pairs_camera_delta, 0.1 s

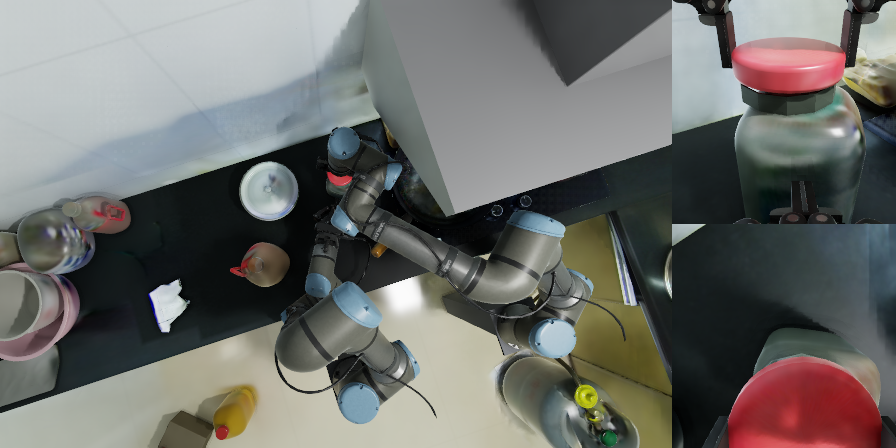R 13 -163 1203, 0 9 100, 98 22 -2, 84. L 2 -73 1251, 20 -87 46, 98 22 -2, 0. Camera 1330, 0 -9 -100

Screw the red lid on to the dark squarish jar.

R: position x=+0 y=+0 z=+3 rotation rx=+0.0 ry=-0.1 rz=+0.0 grip=-41 | L: position x=+0 y=-2 z=+0 rotation rx=+0.1 ry=+0.1 rz=+0.0 grip=+1
